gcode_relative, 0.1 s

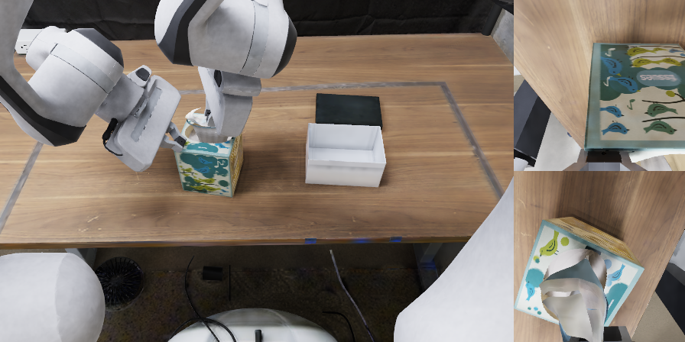R 442 65 196, -7 33 -94, -97 -24 -2, 4. L 433 133 138, -13 -70 -71, 98 -19 0, 0. Camera -127 -16 695, 66 0 -76, -2 -100 -2

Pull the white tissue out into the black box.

T1 G91 G1 X-1.0 Y0.3 Z16.9 A0.0 B0.0 C0.0 S0.0
